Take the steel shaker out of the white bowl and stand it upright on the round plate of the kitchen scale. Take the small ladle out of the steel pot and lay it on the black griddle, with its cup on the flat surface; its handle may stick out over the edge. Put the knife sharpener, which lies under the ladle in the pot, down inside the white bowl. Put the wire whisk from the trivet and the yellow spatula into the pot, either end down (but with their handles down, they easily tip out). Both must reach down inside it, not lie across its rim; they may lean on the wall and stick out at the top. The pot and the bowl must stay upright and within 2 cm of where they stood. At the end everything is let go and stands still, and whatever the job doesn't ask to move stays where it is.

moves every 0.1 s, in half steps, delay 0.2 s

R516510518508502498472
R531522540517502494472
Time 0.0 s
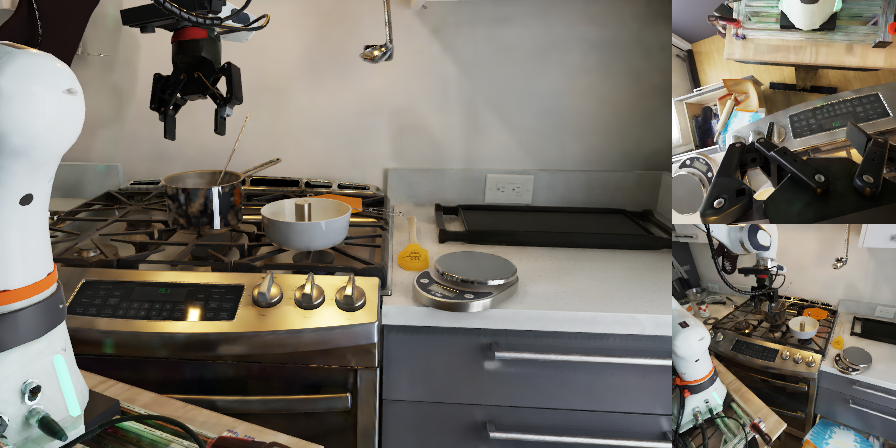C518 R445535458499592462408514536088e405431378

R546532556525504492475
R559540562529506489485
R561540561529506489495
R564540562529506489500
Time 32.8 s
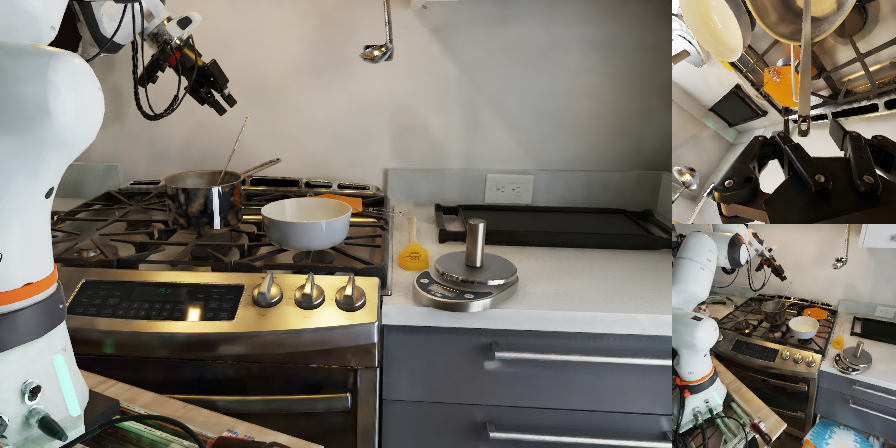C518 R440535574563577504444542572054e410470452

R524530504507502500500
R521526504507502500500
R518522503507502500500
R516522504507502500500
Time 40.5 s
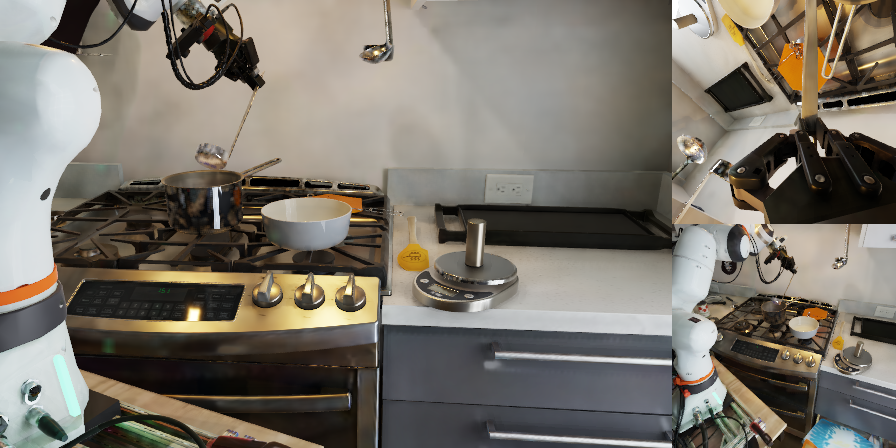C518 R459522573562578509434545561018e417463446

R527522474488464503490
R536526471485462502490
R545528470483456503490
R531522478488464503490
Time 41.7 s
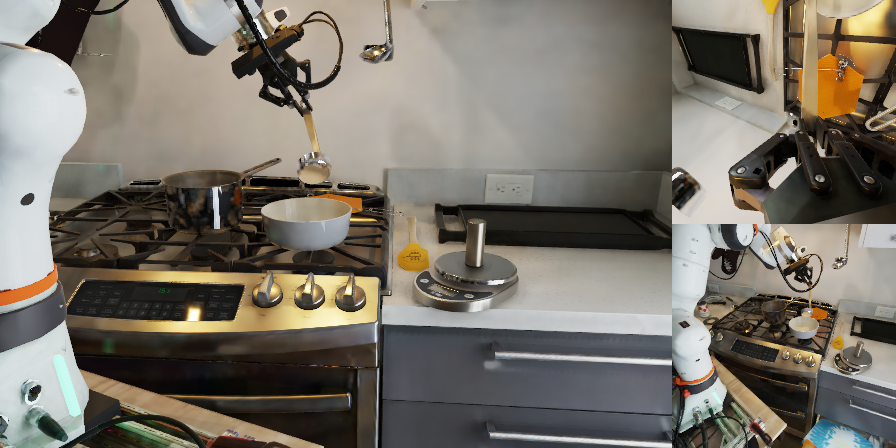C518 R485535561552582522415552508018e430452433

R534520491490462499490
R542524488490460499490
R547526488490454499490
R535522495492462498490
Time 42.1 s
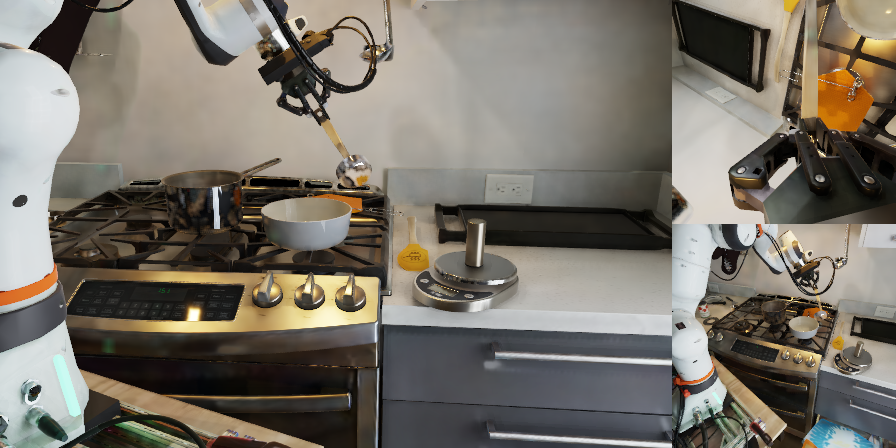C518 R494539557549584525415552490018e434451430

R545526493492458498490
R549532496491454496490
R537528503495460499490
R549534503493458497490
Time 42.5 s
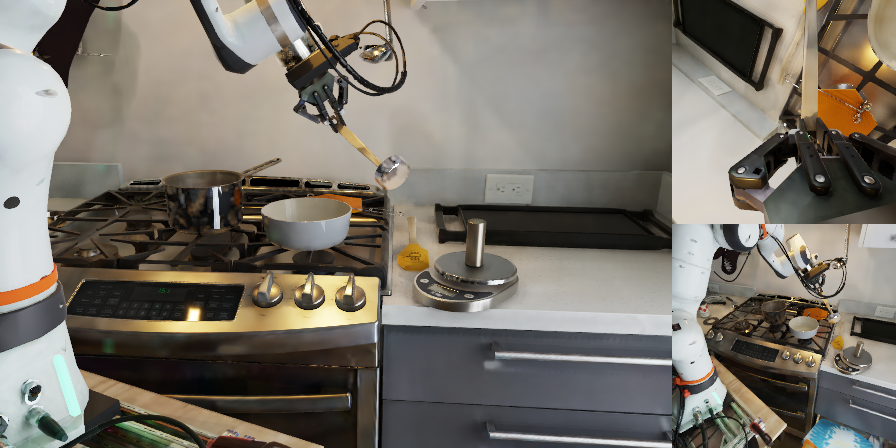C518 R503543553545585529420553471018e439451428

R553538503493454497490
R543532509496462498490
R552536508496460498490
R556538508495456496490
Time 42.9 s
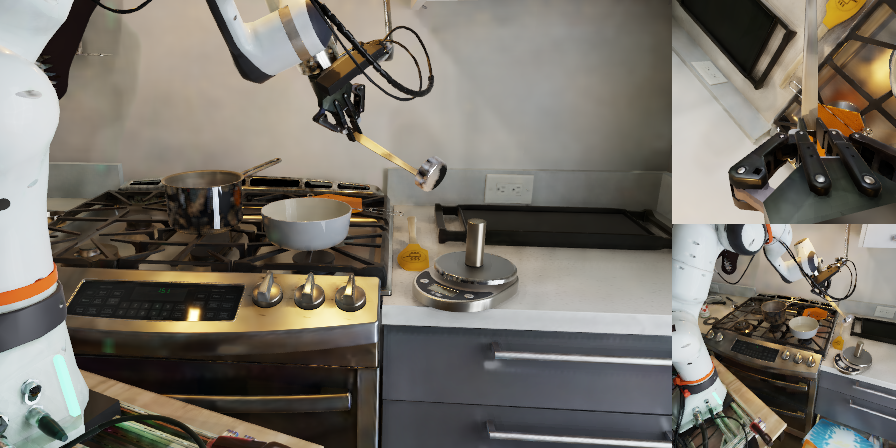C518 R512547549541585532428552454018e445453426

R546532514498460497490
R558532514500458496490
R563534515500454496490
R556528519501460497490
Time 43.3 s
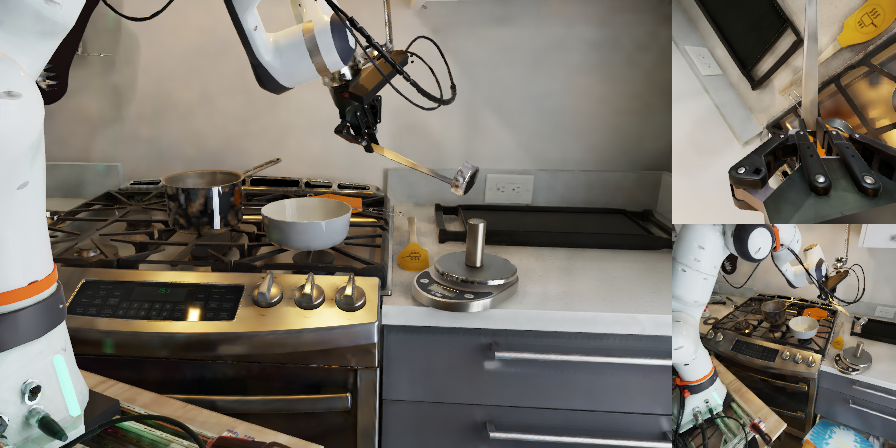C518 R520553545537586535439551439018e451456424

R566530520502460496490
R572532522503456493490
R562526525504462495490
R570530523506460494490
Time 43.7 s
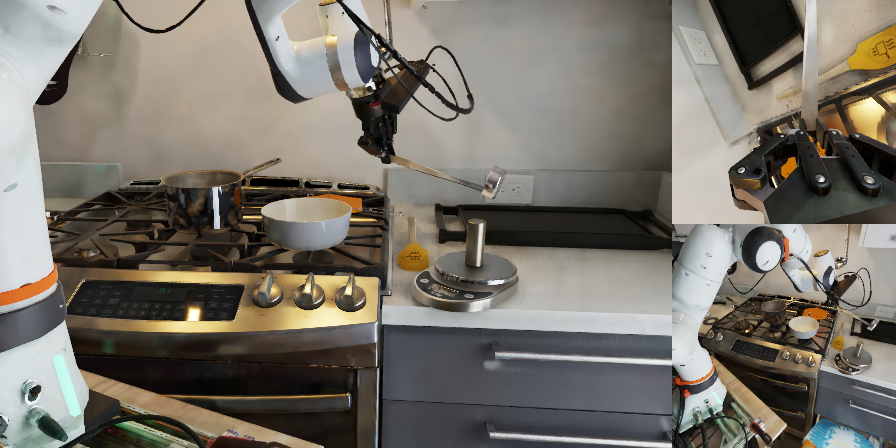C518 R529558542531587538453549427018e459460421

R576532521506458494490
R570526523506462494490
R578530520506462494490
R583534517506460494490
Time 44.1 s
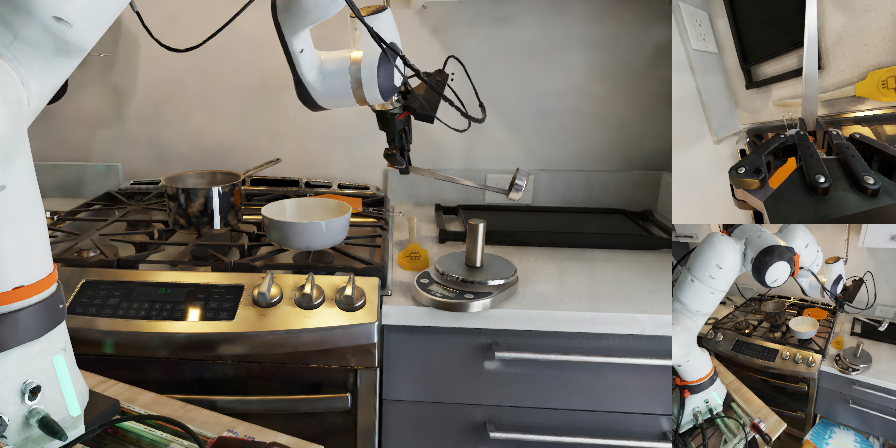C518 R538563539526587542470549418018e468467418

R574528518504464495490
R581532514506462494490
R584538512506462494490
R580536512507464496490
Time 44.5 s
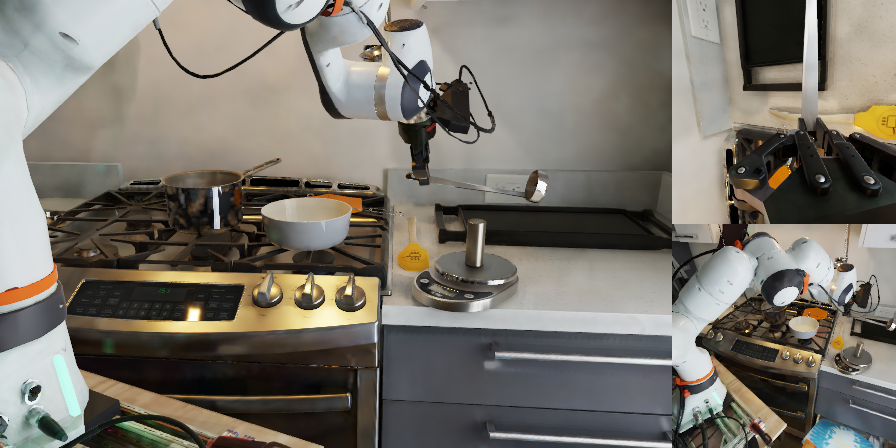C518 R548569538521586546488549413018e476476415

R582544511509466495490
R583552510509466495490
R582556508509468495490
R570560511509476495490
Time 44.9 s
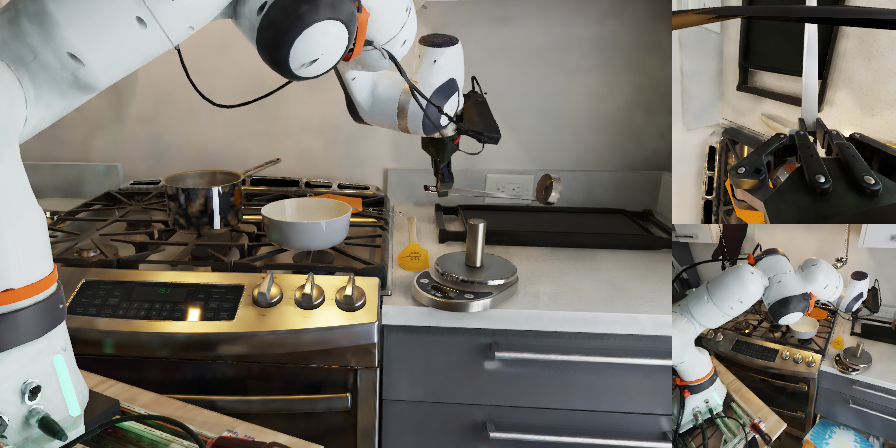C518 R557575536515586549507548413018e482488413

R558558511508484498490
R545554512508490498490
R537544515506494499490
R533534515506496499490
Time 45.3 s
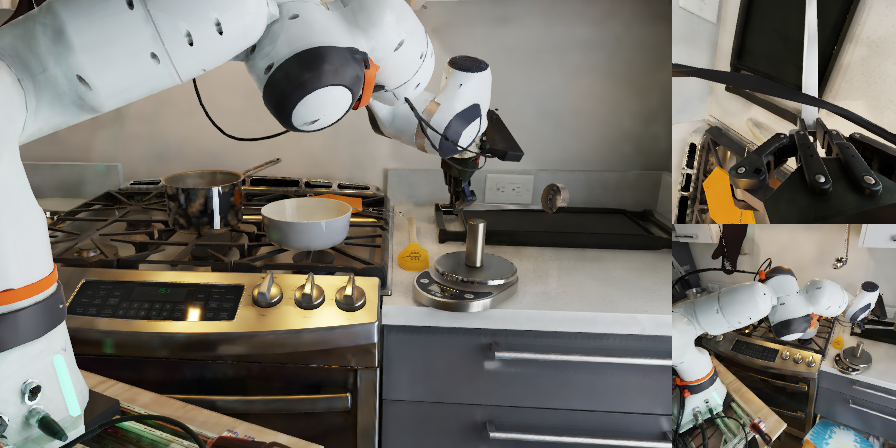C518 R564584535511585551519549415018e484500413

R527520514
R523516511
R521516508
R520518506
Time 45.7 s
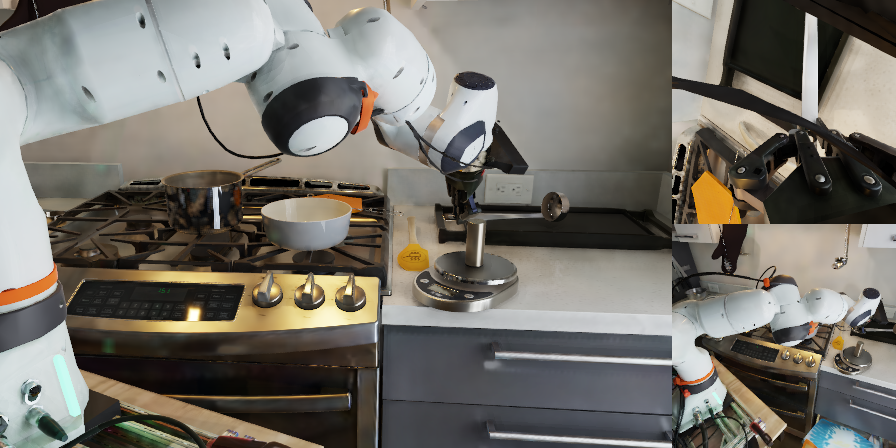C518 R566589536510585552523549416018e484506415

R519520507
R519522507
R519518507
R519512507
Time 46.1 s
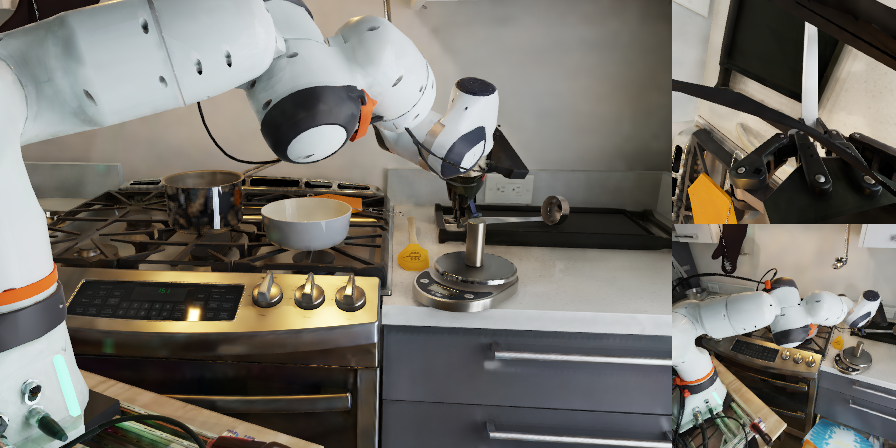C518 R566591536510584553523550416018e484508416

R518508506
R518504506
R518504506
R516502504
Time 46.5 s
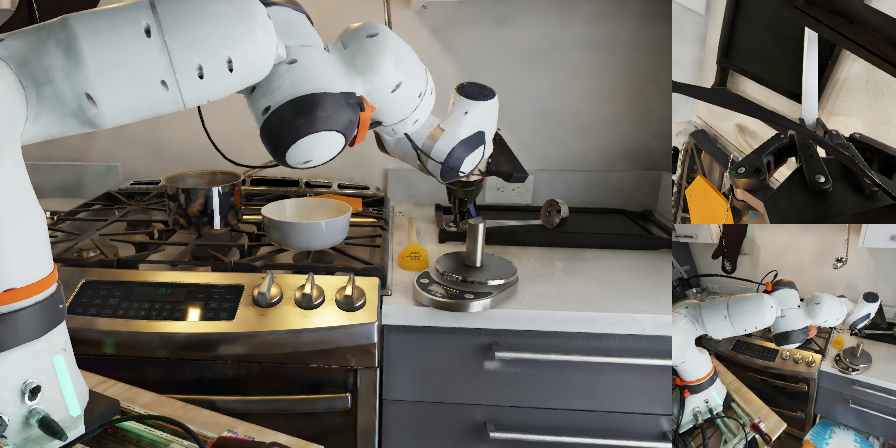C518 R566593536510584553523550416018e484510417

R514502501
R512500497e500518500
R508498498e501514497
R505498497
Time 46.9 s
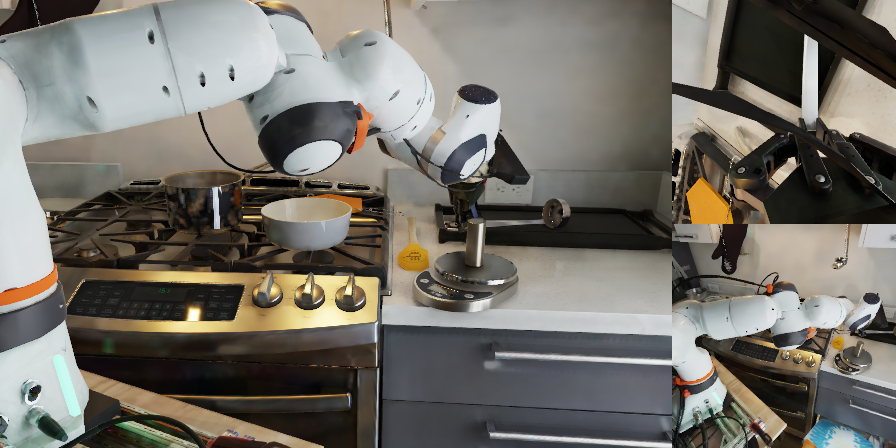C518 R568594537510584554522551417018e484512418

R504500495
R501500495
R500498496
R498496497
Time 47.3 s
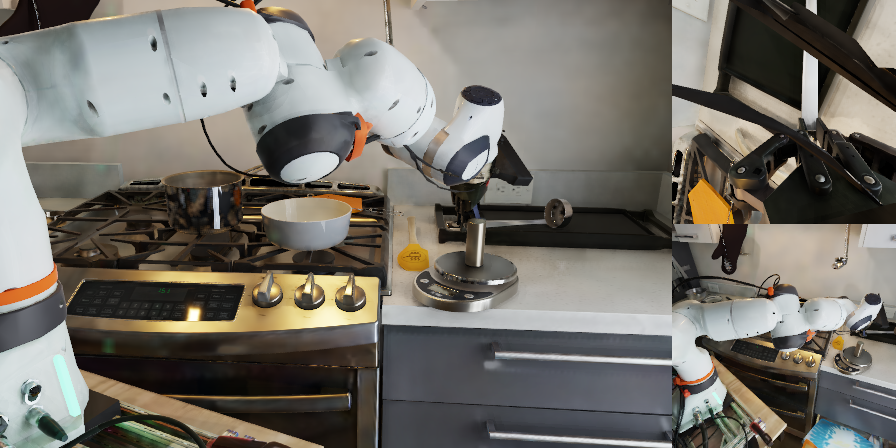C518 R569594537509583555522552417018e483514418

R497496499
R496496500
R496496500
R496498500
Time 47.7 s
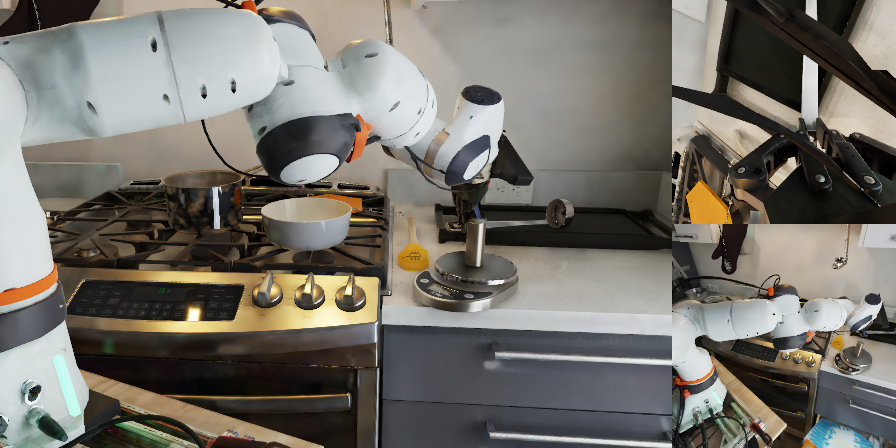C518 R569594537510584554522551417018e484514417

hold
hold
hold
R499498498500500500527
R499498498500500500527
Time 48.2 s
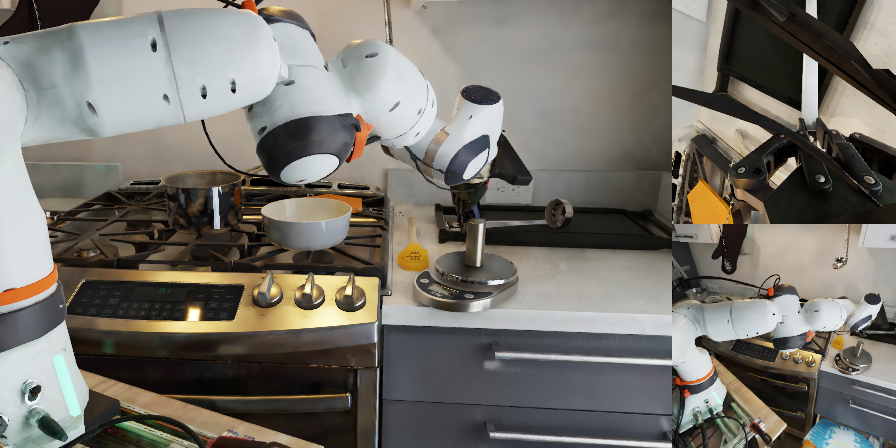C518 R569594537510584554522551417018e484514417

R499498498500500500527
R500498500500500500518
R500496500500500500509
hold
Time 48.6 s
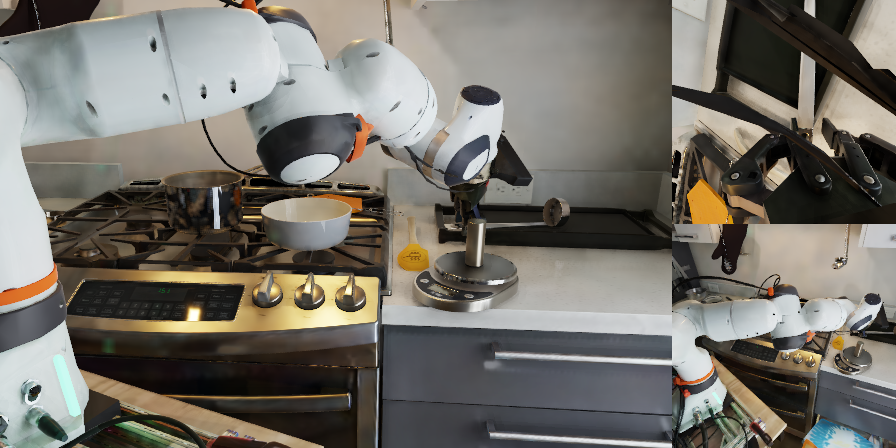C518 R568594536509584554522551417040e484514417

hold
hold
hold
hold
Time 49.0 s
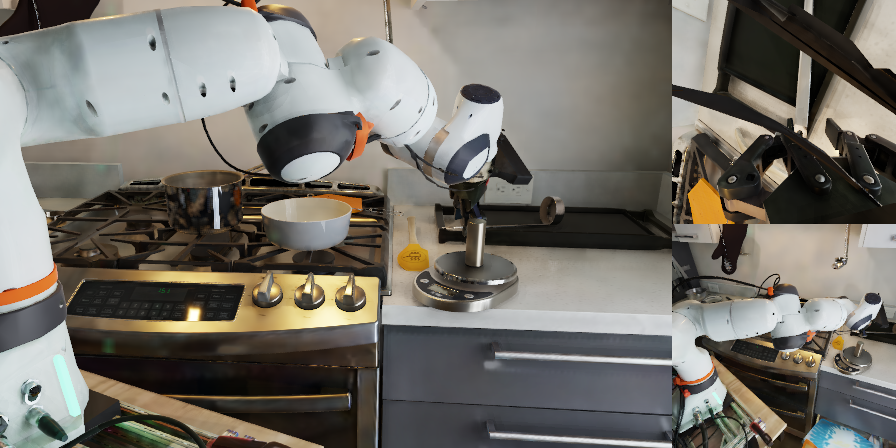C518 R568593537510584554522551417045e484513417

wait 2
R498476485
R495452468
R481416446
R466388429498500501500
R436396438495500503500
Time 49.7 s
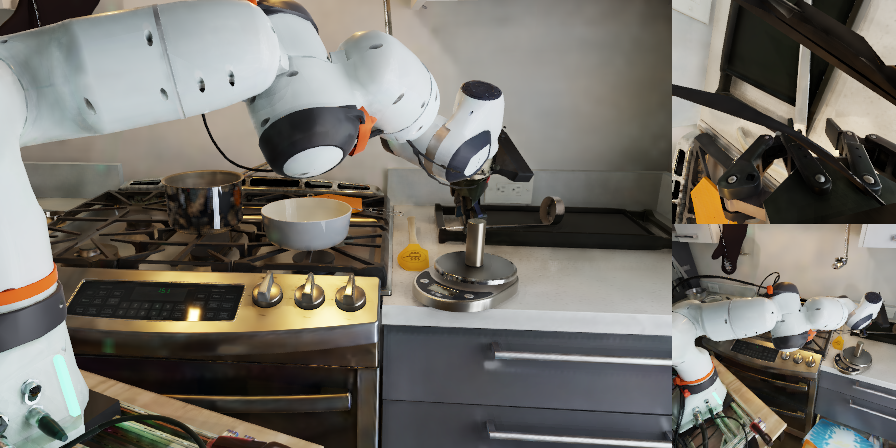C518 R569590535510583554521552417045e485509414

R412416453491502505500
R395438470490502506500
R413462485490502504500
R412470495492502502500
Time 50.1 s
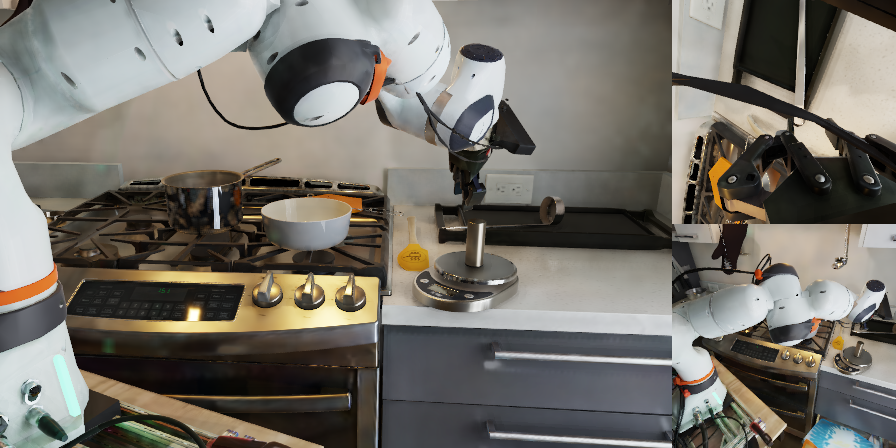C518 R563576527509584553518551416045e487494403

R416470500492504502500
R409468504492504502500
R429470503493504500500
R428466504493504500500
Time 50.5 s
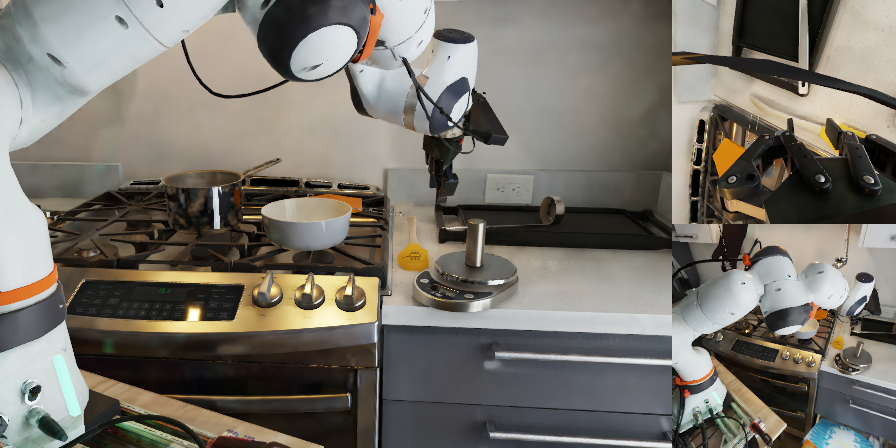C518 R550573526506587549514548414045e484483400

R425466504493506500500
R415464507493506500500
R432466508495504499500
R429464511493504500500
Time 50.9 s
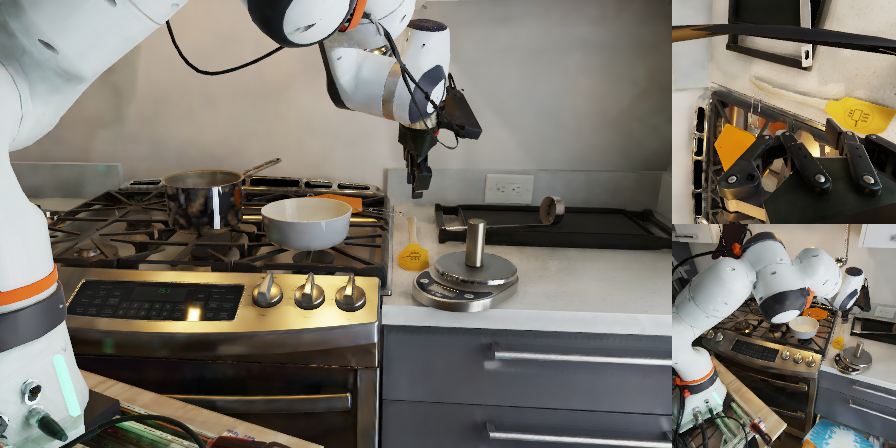C518 R538570527505589545510545411045e481476400

R422462515494504501500
R409462520494506501500
R425464520494504501500
R421464520494504501500
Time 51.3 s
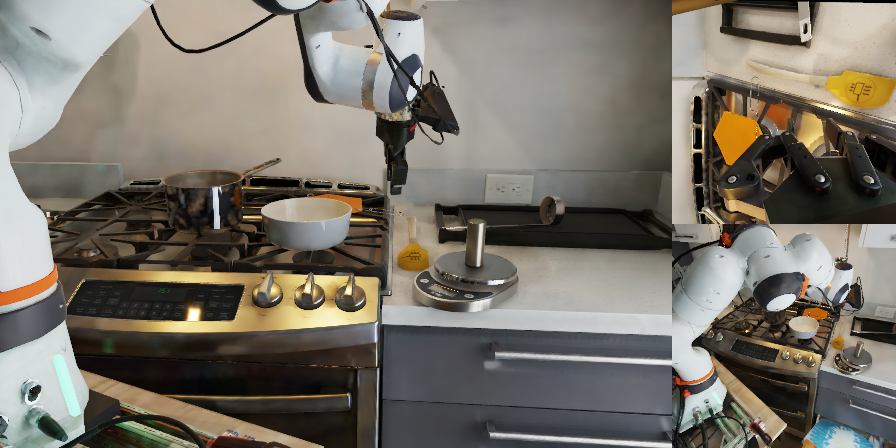C518 R527568526504591541506541409045e477469400

R418462520492504502500
R407460520491506505500
R423464519492504502500
R420462518492504502500
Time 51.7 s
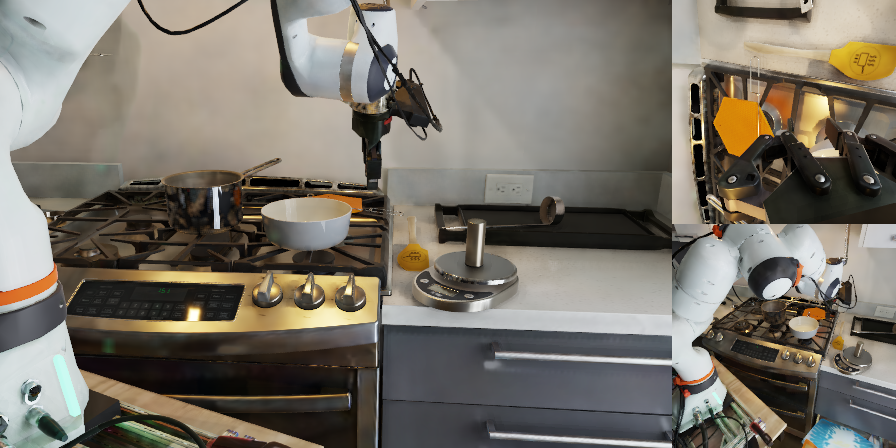C518 R516566528503592538502538407045e473464402

R415464519490504504500
R404462519489506505500
R423464519492504502500
R418464520492504502500
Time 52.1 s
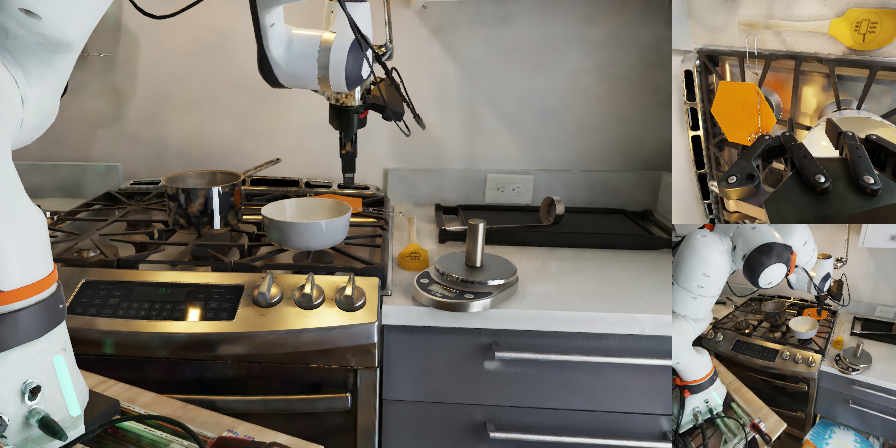C518 R504565529502594533497533406045e468459404

R414466520490506504500
R403466522489506505500
R420466523492504502500
R418466522492504502500
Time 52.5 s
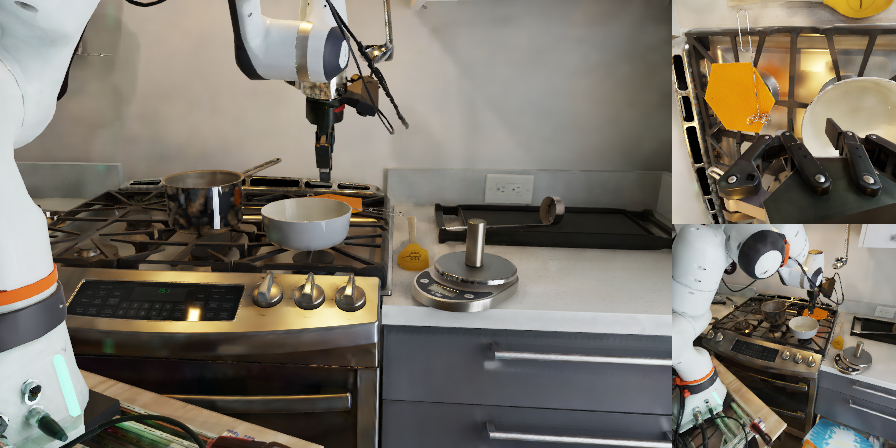C518 R492563529500596528492528404045e463455406

R415466522491506505500
R403468522490506506500
R420468523493504504500e458478523
R416470523490504504500e457480526
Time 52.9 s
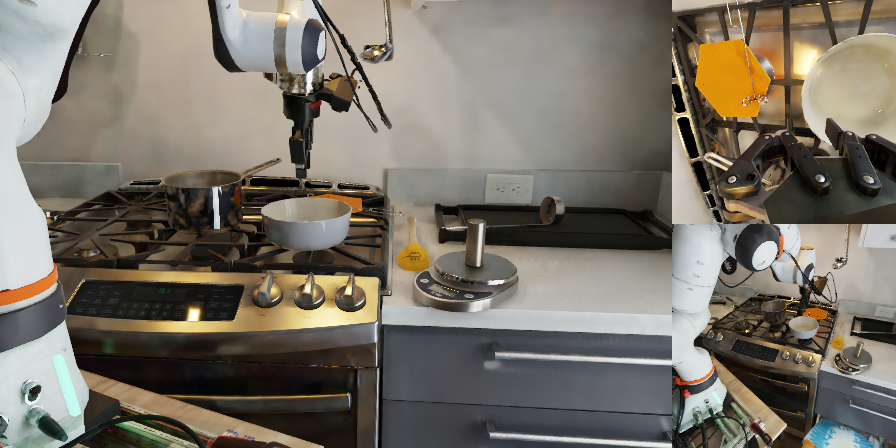C518 R481562530499597523486523404045e459452409

R413470523490506504500
R404472523488508503500
R423474524490504504500
R421476525490506504500
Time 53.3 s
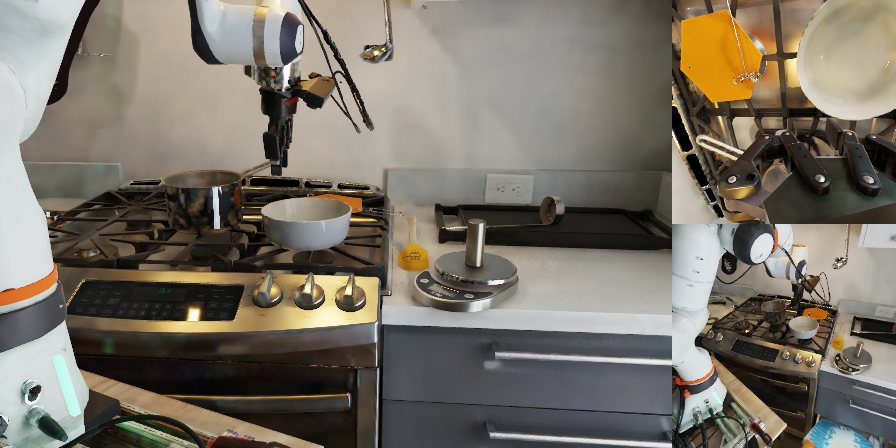C518 R468561531496598518481517403045e454450412

R418476527489508505500
R407478529487508506500
R423476531490506504500
R419478533489506505500
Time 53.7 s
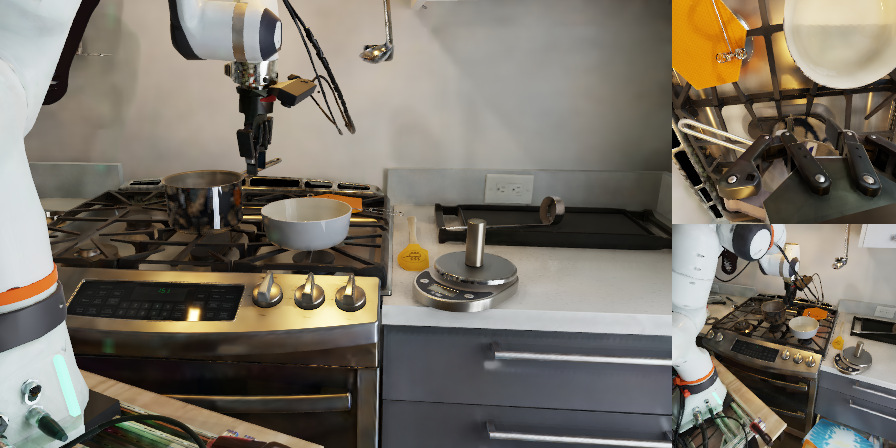C518 R456561532494599511475509404045e450449415

R417480532487508506500
R410484534486510508500
R420484537491506508500
R425488539491506508500
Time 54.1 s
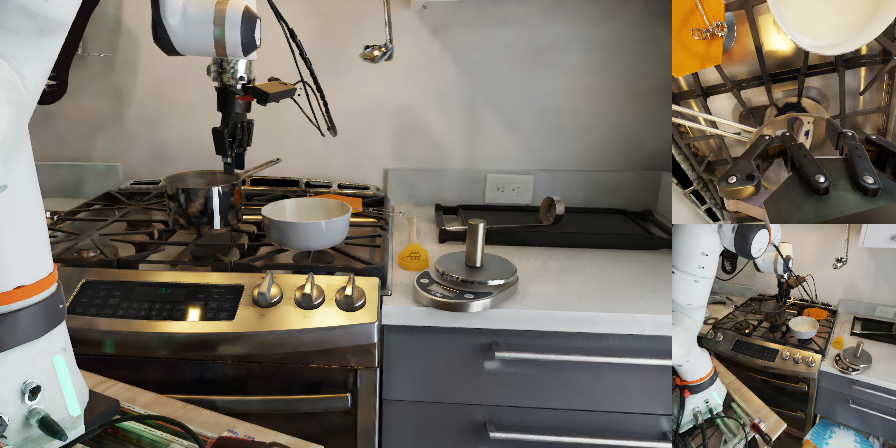C518 R445561532494600504469502405045e447450419

R434494538492506510500
R440496537492504510500
R445498536492504510500
R449496536495502510500
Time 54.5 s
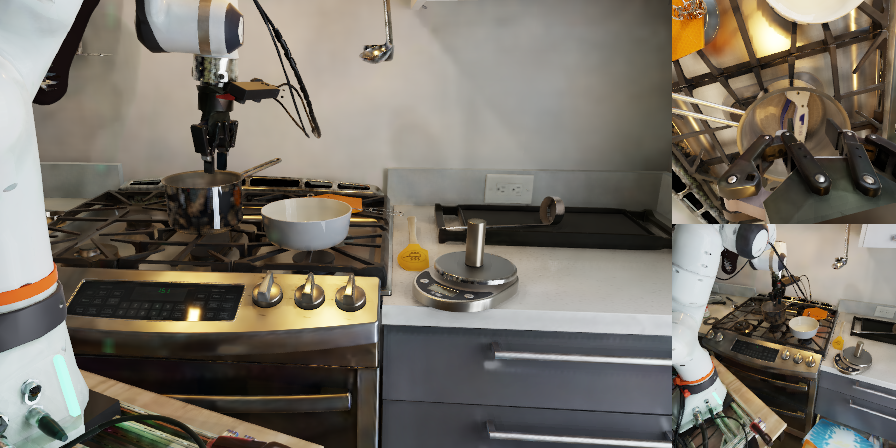C518 R436562533493600498463496407045e445451423

R454494535496500509500
R457492533496500509500
R462492533496500509500
R462492533498500508500
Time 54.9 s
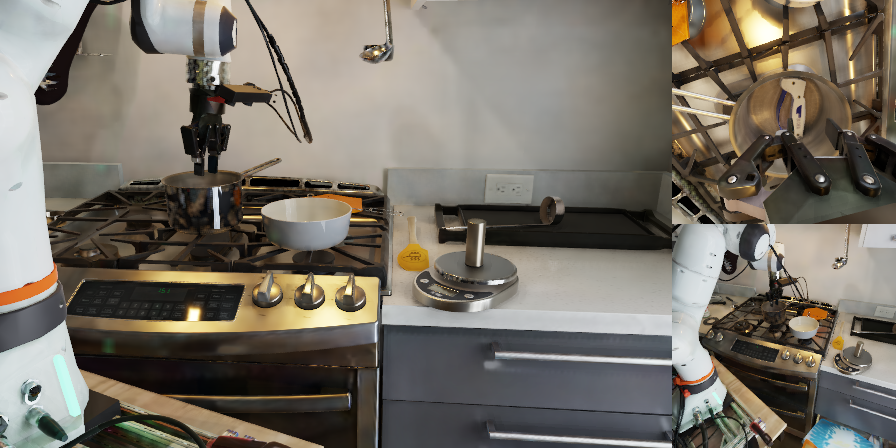C518 R431563533491599495460492409045e444452426

R462492533498500508500
R465492531498498508500
R469490530500496507500
R476488529500496507500
